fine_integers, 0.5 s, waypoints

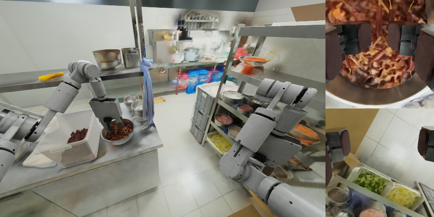R 360 -452 60, 1 -1 -100, 66 75 0, 101. L 610 344 82, 5 0 -100, 4 100 0, 31. Base. Camera 54 -1 683, 82 1 -58, 0 -100 -1
35980,-45156,5980,11130,29270,-119,10100,60990,34385,8194,657,30884,34,3055,0,0,0

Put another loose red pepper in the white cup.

35978,-45168,5976,11155,29259,-113,10100,60398,33894,7009,667,30883,73,2738,-2,0,-2
